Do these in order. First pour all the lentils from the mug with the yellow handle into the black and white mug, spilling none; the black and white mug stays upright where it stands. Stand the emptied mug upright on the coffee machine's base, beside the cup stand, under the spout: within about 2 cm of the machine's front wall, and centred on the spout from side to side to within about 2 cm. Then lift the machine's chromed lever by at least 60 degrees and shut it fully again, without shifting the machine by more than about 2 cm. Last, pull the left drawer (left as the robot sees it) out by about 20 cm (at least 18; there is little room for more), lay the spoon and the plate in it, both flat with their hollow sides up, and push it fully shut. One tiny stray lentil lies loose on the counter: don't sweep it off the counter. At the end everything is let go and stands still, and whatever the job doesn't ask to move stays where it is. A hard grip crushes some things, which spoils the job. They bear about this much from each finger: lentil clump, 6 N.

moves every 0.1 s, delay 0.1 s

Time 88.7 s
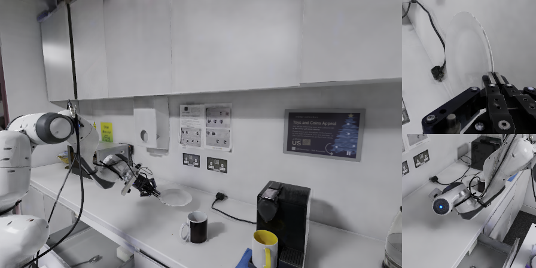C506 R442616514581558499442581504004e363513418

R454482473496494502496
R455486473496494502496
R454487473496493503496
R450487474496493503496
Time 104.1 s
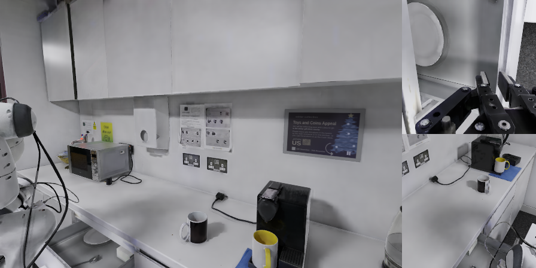C506 R307647471525590536450544426021e349506390

R482510469
R487523475502501498500
R496523484
R503530494
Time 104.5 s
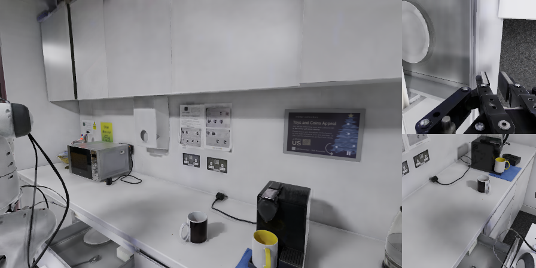C506 R301649464525589537450545426021e347506391

R505533502
R505531509502500499500
R505529512
R505522514
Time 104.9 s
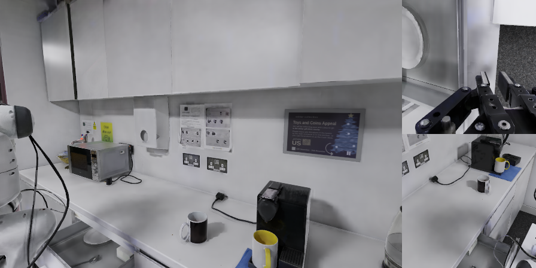C506 R303657463528588539451548427021e342508398

R505515514501500501500
R505508515
R506504514502500501500
R508503515503500500500
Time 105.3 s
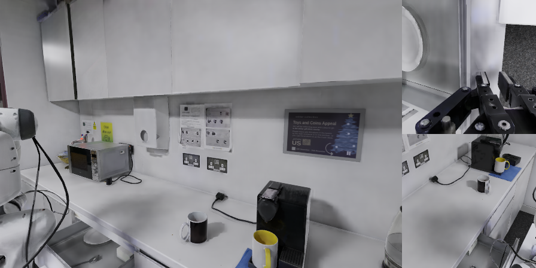C506 R305662466529587539451549428021e339509404

R511501519504500499500
R519501530506500497500
R527501541508500496500
R525500538507500496500
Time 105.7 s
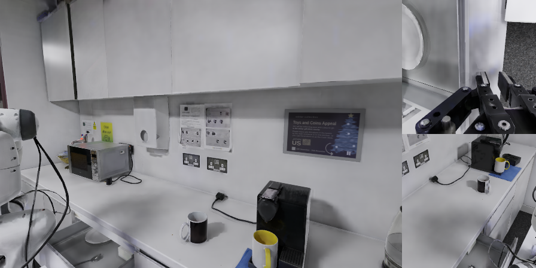C506 R306662469529586542452551429020e339510406

R529500543508501494500
R531500546509501493500
R529500543510501493500
R531499546511501493500
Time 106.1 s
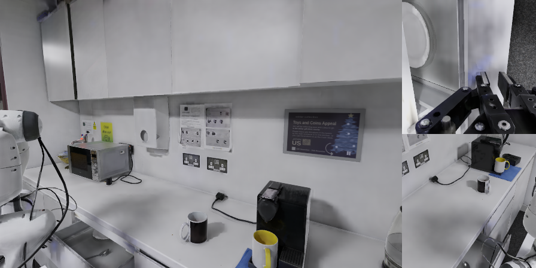C506 R313663479532582547454557432020e339511410

R532499548511501493500
R530499545510500494500
R532499547510500493500
R531498547510500493500
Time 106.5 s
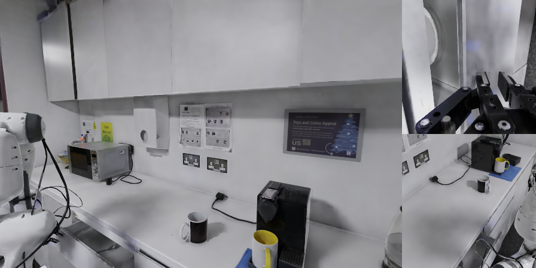C506 R320663489537575554457566438020e338514415

R528498542509500494500
R526498538508500495500
R523498533507500496500
R519498528506500496500
